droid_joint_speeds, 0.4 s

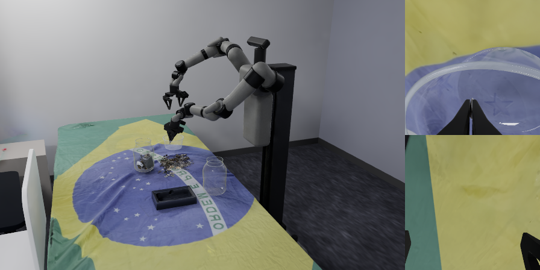R joints -54 97 -63 -96 -15 -34 -57, 306 -475 190, 0 -1 -100, 91 42 -1, 89. L joints -29 -25 -75 -59 -55 30 -66, 385 -294 42, 19 -20 -96, -68 68 -27, 2. Camera 918 1697 822, -32 -88 -34, -94 34 0

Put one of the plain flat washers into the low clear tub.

[0.00, 0.00, 0.00, 0.00, 0.00, 0.00, 0.00, 0.01, 0.01, -0.01, -0.01, 0.01, -0.01, 0.01, -0.01, 0.98]
